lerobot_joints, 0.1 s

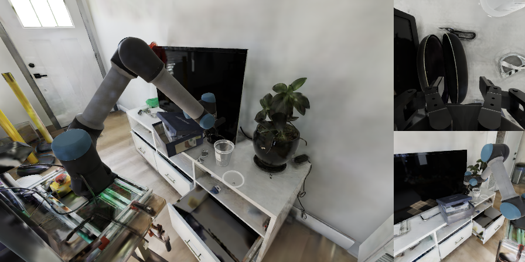R joints -216 -45 97 -149 -88 76, 288 628 607, 5 13 -99, -37 -92 -14, 54. Camera 641 -186 1200, -43 73 -52, 88 48 -5
{"j1.pos": -216.5, "j2.pos": -45.5, "j3.pos": 96.7, "j4.pos": -148.8, "j5.pos": -88.2, "j6.pos": 75.8, "grip.pos": 63}

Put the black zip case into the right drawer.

{"j1.pos": -216.6, "j2.pos": -44.8, "j3.pos": 96.7, "j4.pos": -149.3, "j5.pos": -88.1, "j6.pos": 75.4, "grip.pos": 63}
